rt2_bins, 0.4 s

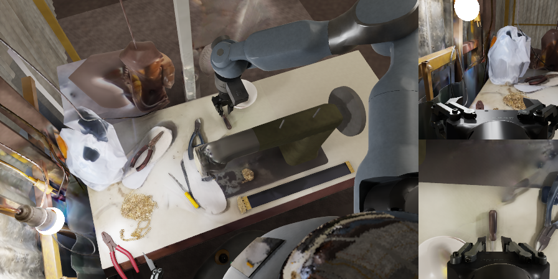R 469 -307 38, 0 -1 -100, 34 94 -1, 25. L 292 221 112, 95 -11 -30, -12 -99 0, 103. Camera 142 62 939, 30 -27 -92, -67 -74 0

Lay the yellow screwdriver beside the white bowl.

0 127 160 142 127 127 129 210 128 128 128 128 128 128 0
